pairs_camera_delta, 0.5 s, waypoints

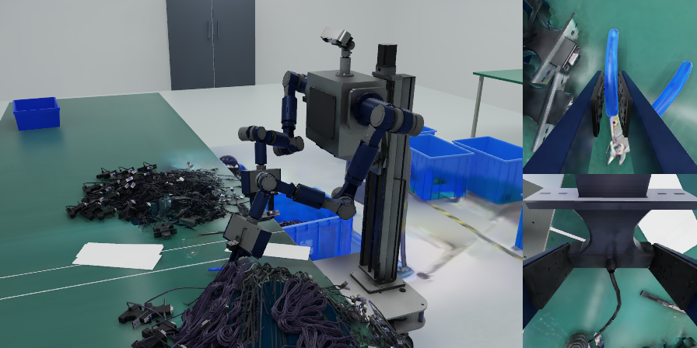R 4 155 1868, 3 100 7, -77 7 -64, 74. L -96 307 1557, -39 92 1, -61 -27 74, 13. Camera 857, 0 -94 -34

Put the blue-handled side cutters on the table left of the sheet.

R: position x=+34 y=+23 z=-42 rotation rx=+8.8 ry=-52.2 rz=+7.0 grip=-19 | L: position x=+0 y=+0 z=+0 grip=-13
